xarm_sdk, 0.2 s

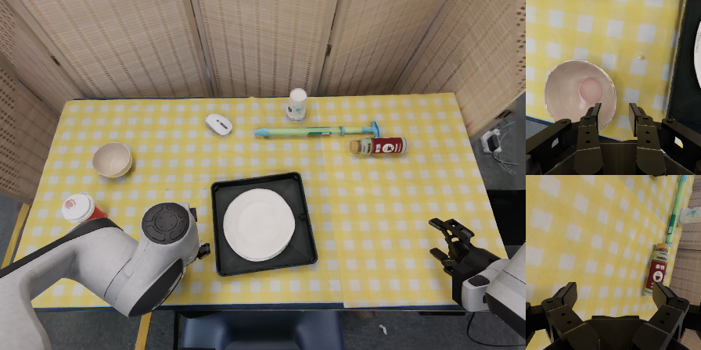R 398 -440 126, 66 27 -70, 65 26 72, 85. L 336 187 106, -3 18 -98, 22 -96 -18, 32. Camera 234 -24 857, 41 2 -91, 2 -100 -1
right.set_servo_cartesian([397.8, -439.7, 125.5, 134.2, -0.3, 112.2])
right.set_gripper_position(850)
left.set_servo_cartesian([335.8, 186.6, 106.1, -169.7, -0.4, 12.6])
left.set_gripper_position(319)

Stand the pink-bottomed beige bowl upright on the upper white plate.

right.set_servo_cartesian([397.6, -439.7, 125.5, 134.2, -0.3, 112.2])
left.set_servo_cartesian([336.8, 187.1, 104.5, -169.7, -0.4, 12.7])
left.set_gripper_position(320)
